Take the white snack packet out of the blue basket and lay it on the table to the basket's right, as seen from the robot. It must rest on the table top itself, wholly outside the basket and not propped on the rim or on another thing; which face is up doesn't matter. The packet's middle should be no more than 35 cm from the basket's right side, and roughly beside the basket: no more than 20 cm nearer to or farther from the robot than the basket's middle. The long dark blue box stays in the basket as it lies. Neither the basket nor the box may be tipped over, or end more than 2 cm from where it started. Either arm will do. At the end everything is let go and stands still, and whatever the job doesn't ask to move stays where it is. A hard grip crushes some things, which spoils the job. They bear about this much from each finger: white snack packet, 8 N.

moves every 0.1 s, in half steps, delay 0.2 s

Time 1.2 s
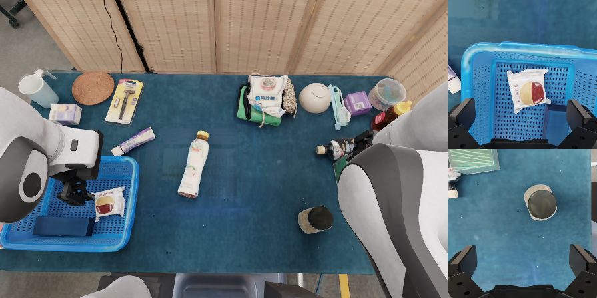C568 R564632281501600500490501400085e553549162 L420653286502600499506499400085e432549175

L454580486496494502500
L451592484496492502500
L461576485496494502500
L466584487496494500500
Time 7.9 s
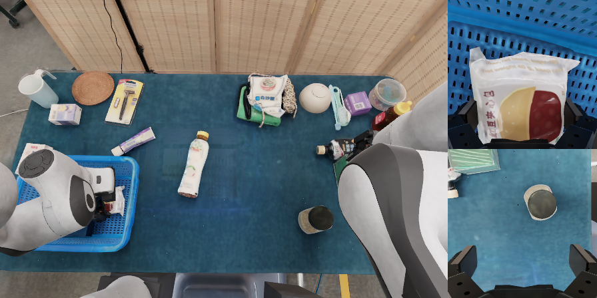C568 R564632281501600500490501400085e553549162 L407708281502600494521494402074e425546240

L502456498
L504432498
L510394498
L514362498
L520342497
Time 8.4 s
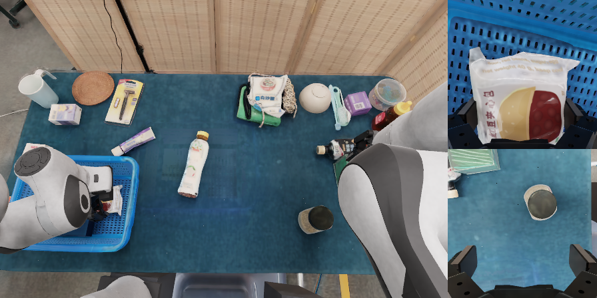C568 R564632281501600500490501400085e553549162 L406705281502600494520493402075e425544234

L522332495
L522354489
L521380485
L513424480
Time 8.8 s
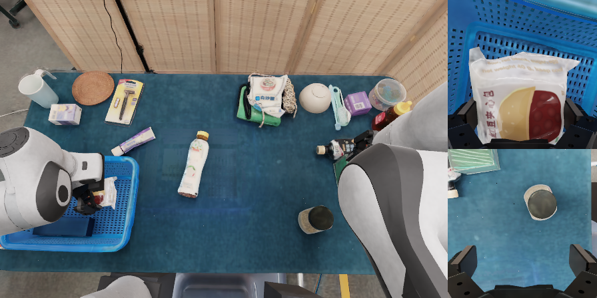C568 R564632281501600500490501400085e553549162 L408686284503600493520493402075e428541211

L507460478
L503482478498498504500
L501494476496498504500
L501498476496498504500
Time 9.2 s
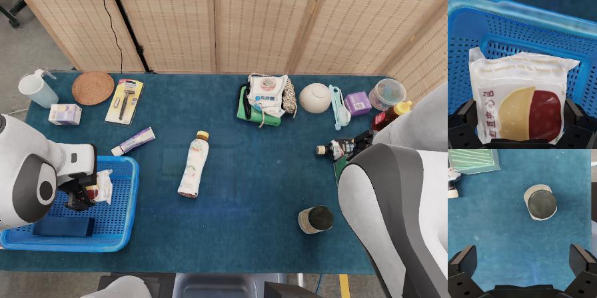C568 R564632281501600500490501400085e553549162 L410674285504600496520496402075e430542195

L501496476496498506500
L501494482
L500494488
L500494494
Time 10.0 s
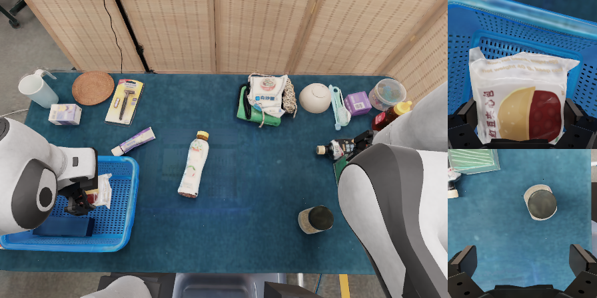C568 R564632281501600500490501400085e553549162 L411674282502600495521494402075e431543191

hold
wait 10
L498502504
L498500504
L498500506
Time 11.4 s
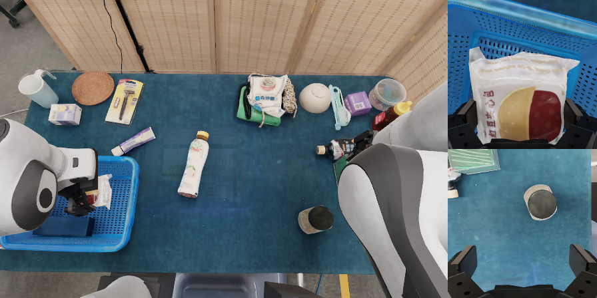C568 R564632281501600500490501400085e553549162 L411674281502600494521494402075e431543190

L498498506
L498498506
L500498504
hold
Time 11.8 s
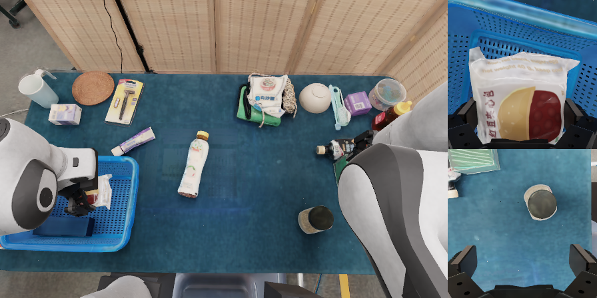C568 R564632281501600500490501400085e553549162 L410674281502600494521494402075e431543191

hold
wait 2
L522498507
L544496512
L571494518
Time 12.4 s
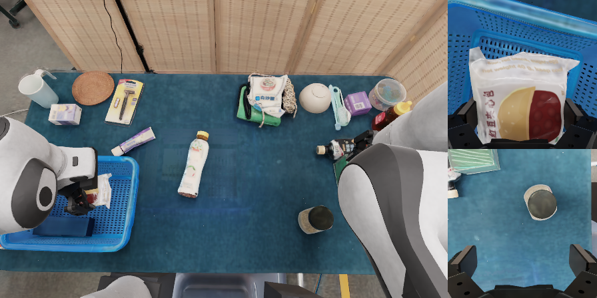C568 R564632281501600500490501400085e553549162 L410674282501600494521494402075e431543191

L595492523
L607490526
L611490520
L612490514498496496500
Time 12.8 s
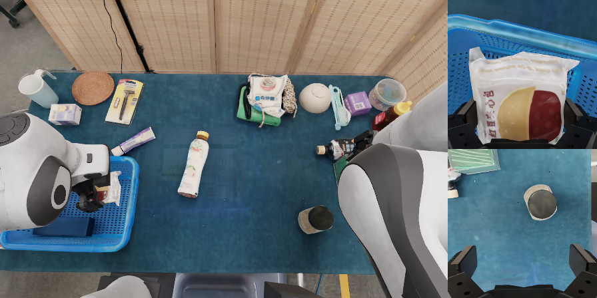C568 R564632281501600500490501400085e553549162 L418673284500600495520495402075e431543192

L610492510498496494500
L608492502498496496500
L608494496496496496500
L608494492496496496500
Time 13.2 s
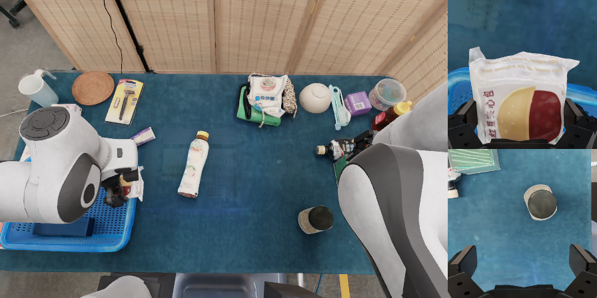C568 R564632281501600500490501400085e553549162 L434672287500600496520496402075e431543192

L609496484496496496500
L609496478496496496500
L607498474496498496500
L603498468
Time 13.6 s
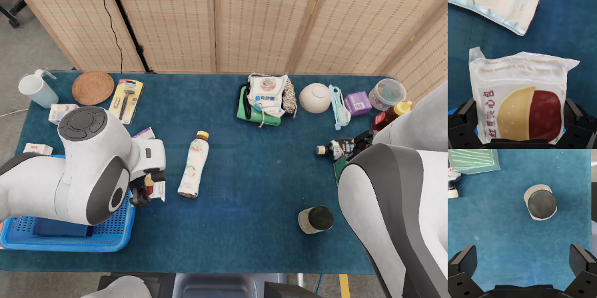C568 R564632281501600500490501400085e553549162 L448672286500600496520496402075e431542193

L601496462496496496500
L600496457496496496500
L596496449496496496500
L594496441
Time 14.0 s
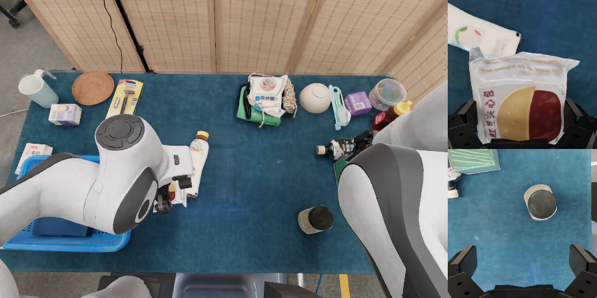C568 R564632281501600500490501400085e553549162 L463672283501600496520496402075e431542193

L590496437
L586502433
L582510433
L578516433
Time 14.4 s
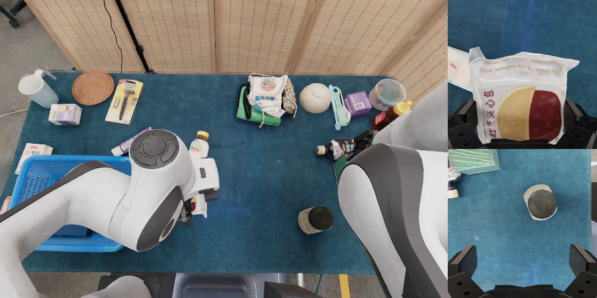C568 R564632281501600500490501400085e553549162 L476672275501600495520495402075e431543192

L562542444
L550566456
L535584465
L521600475
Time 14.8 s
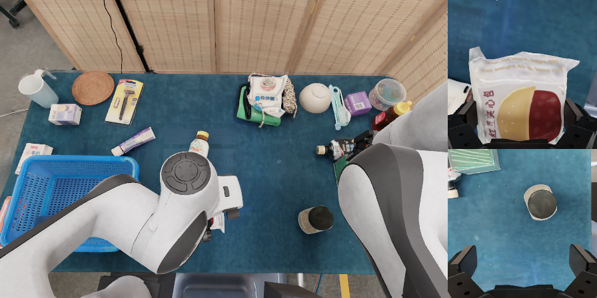C568 R564632281501600500490501400085e553549162 L487675267501600495519495402075e432542194

L511606484496494498500
L506606490496494498500
L502580492496494500500
L500572496
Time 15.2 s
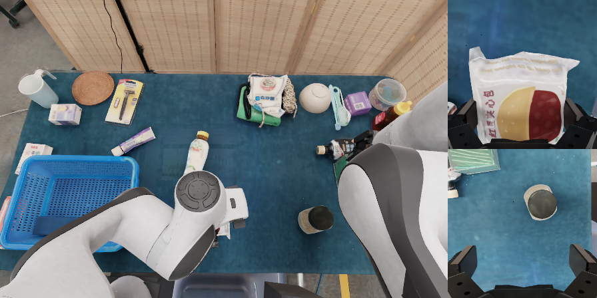C568 R564632281501600500490501400085e553549162 L490687264502600495519495402075e439541206

L500562502
L502554506
L504540506
L504536506
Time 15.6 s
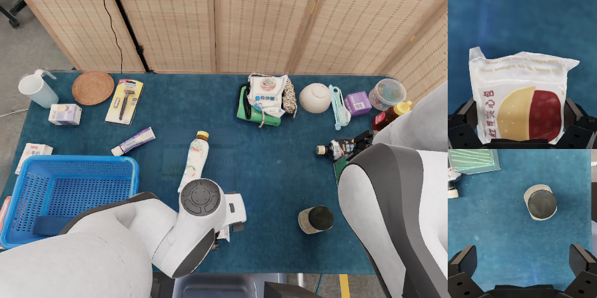C568 R564632281501600500490501400085e553549162 L490698263501600494520494402075e446542220

L502530506
L500528508
L498524508
L498524510
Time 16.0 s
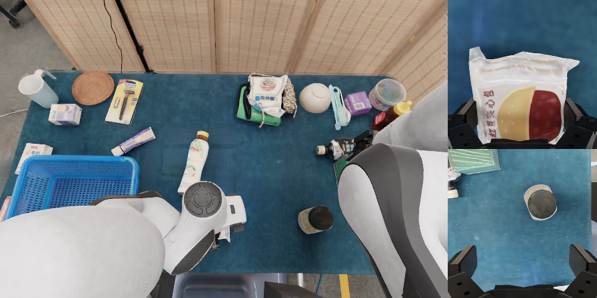C568 R564632281501600500490501400085e553549162 L490703263501600494520493402075e449544228

L498522508
L498520508
L500518506
L500516504
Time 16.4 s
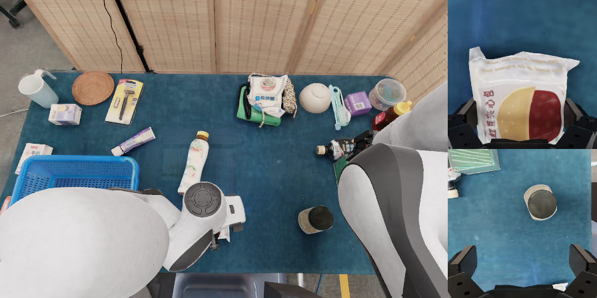C568 R564632281501600500490501400085e553549162 L490706263501600493520493402075e451545233

L502510504
L502506504
L502502504
L502500504
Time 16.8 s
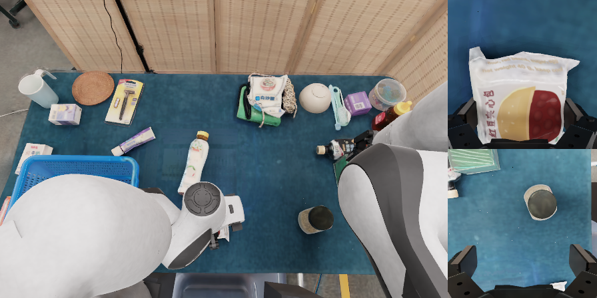C568 R564632281501600500490501400085e553549162 L490708263501600493521493402075e452546236

hold
hold
hold
hold
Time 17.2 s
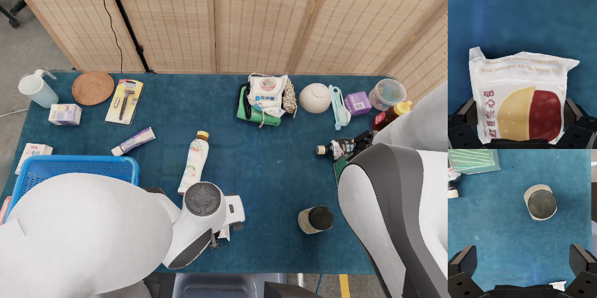C568 R564632281501600500490501400085e553549162 L490708264501600493521493403075e452547236

hold
hold
L498500500500502500510
L498500500500502500510
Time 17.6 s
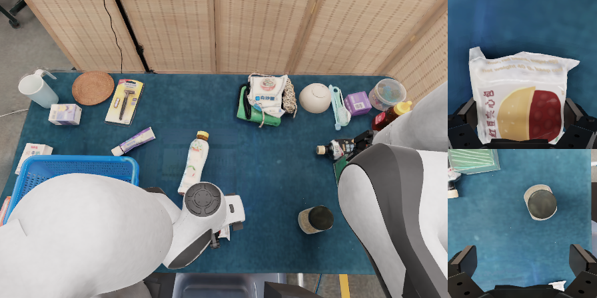C568 R564632281501600500490501400085e553549162 L490708264502600494522494403075e452547236

L498500498500500500508
hold
L498494498
L498486496
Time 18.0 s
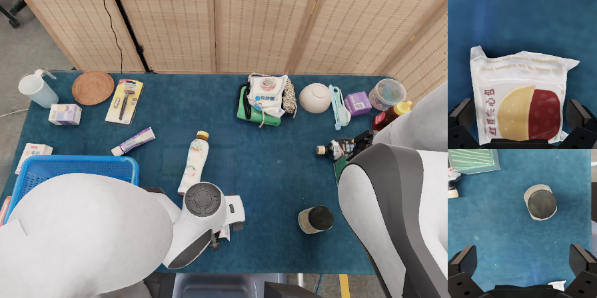C568 R564632281501600500490501400085e553549162 L490708264502600494521494403085e452547236

L498472496
L496456498
L492428500
L486402502
L484368501
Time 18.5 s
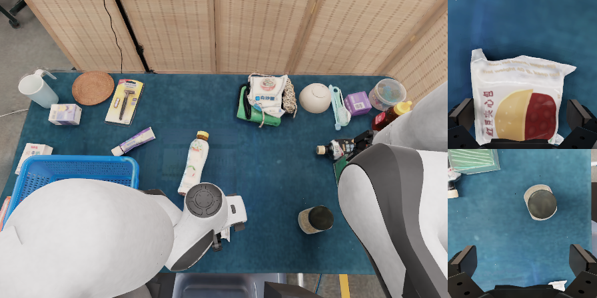C568 R564632281501600500490501400085e553549162 L492706263503600493523493403085e451546233

L484342501
L484350499504504500500
L488366494506504498500
L488410488504504498500
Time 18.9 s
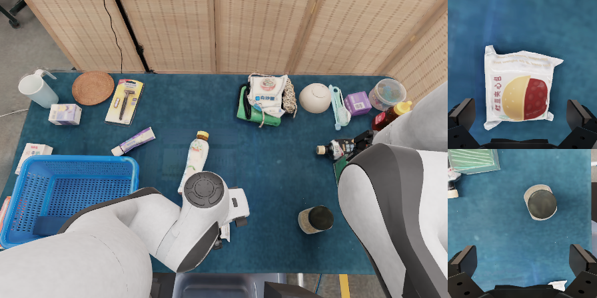C568 R564632281501600500490501400085e553549162 L491692264501600492523492403085e444542215

L487448484
L487478482
L487492482
L489496482494502500500
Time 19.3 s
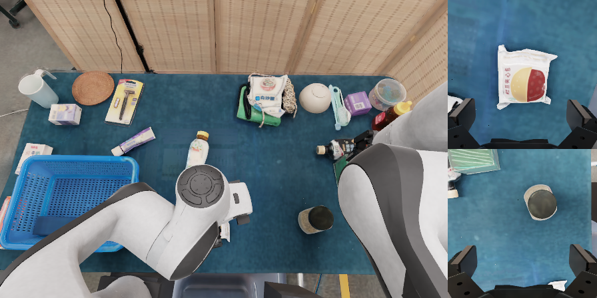C568 R564632281501600500490501400085e553549162 L491679266501600497522496403085e435542197

L493494482494502498500
L494494488
L496492492
L496494496
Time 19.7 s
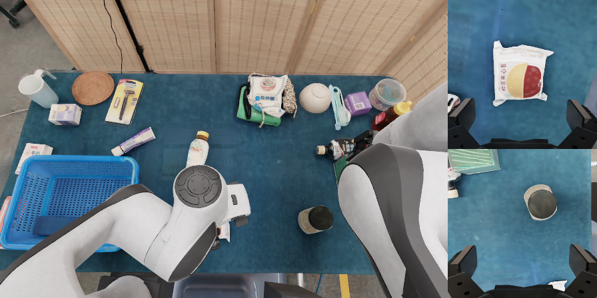C568 R564632281501600500490501400085e553549162 L490679264501600494522494403085e435542196

L498496498
hold
hold
hold
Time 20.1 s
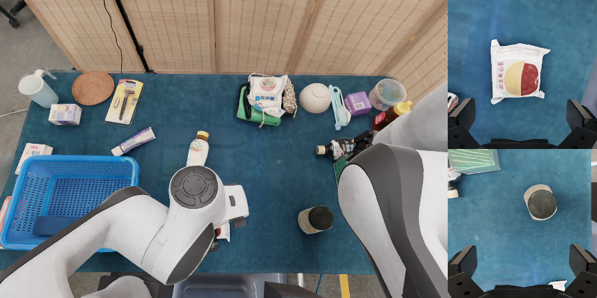C568 R564632281501600500490501400085e553549162 L490678263502600494521494402085e434542194

hold
hold
hold
hold
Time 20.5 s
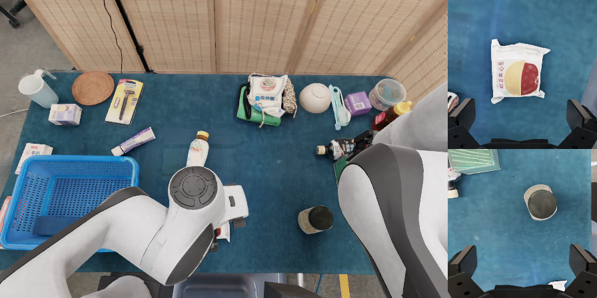C568 R564632281501600500490501400085e553549162 L490678263502600494521494402085e433542193

hold
hold
hold
hold
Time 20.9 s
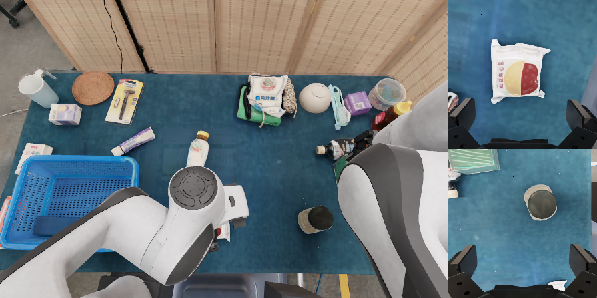C568 R564632281501600500490501400085e553549162 L490678263502600494521494402085e433542193

hold
hold
hold
hold
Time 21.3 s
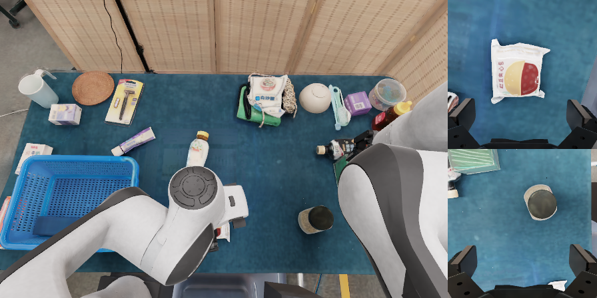C568 R564632281501600500490501400085e553549162 L490678263502600494521494402085e433542193

done
